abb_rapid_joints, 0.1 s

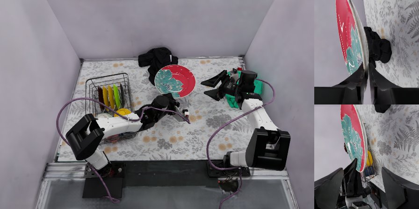R joints -8 77 51 -8 -49 57, 349 -201 224, 64 67 -38, -16 -36 -92, 67. L joints -55 91 52 16 -15 77, 329 -29 185, 72 -58 -38, -37 14 -92, 6. Camera -181 17 960, 51 2 -86, 0 -100 -3
T_ROB_R: MoveAbsJ [-7.8,77.2,51.3,-7.9,-49.0,56.6], vmax, fine, tool0;
T_ROB_R: g_MoveTo 66.6;
T_ROB_L: MoveAbsJ [-55.3,91.1,52.2,15.6,-14.6,76.7], vmax, fine, tool0;
T_ROB_L: g_MoveTo 6.1;

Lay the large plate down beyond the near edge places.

T_ROB_R: g_MoveTo 66.4;
T_ROB_L: MoveAbsJ [-55.5,91.1,52.8,15.4,-14.7,76.6], vmax, fine, tool0;
T_ROB_L: g_MoveTo 0.0;
